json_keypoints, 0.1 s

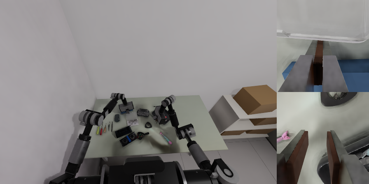R 492 -185 121, -1 9 -100, 99 16 0, 18. L 656 93 40, 2 -14 -99, -16 98 -14, 0. Camera -40 27 1152, 67 -4 -74, -5 -100 0
{"right": {"points": [493.5, -196.2, 240.6, 473.2, -188.3, 121.0, 510.9, -182.2, 121.1]}, "left": {"points": [653.2, 109.5, 158.6, 654.0, 103.1, 38.4, 657.1, 83.5, 41.1]}}

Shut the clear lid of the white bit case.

{"right": {"points": [493.4, -196.1, 240.5, 472.8, -188.4, 120.9, 511.3, -182.2, 121.0]}, "left": {"points": [646.9, 108.8, 170.8, 648.0, 102.2, 50.5, 651.2, 82.6, 53.3]}}
